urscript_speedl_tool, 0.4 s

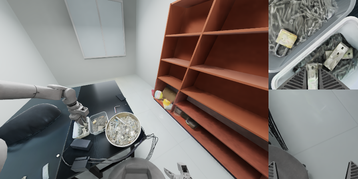R 307 852 151, 2 87 50, 100 -2 -1, 119. L -447 624 398, -1 100 -1, -18 -1 -98, 18. Base. Camera 675, 0 54 84, 100 0 0

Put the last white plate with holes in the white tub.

speedl(in_tool([0.000, 0.000, 0.000, 0.00, 0.00, 0.00]), a=5) # right
rq_move(2) # right
speedl(in_tool([0.003, -0.004, -0.003, 0.01, 0.01, 0.00]), a=5) # left
rq_move(255) # left
set_base([0.000, 0.000, 0.000])
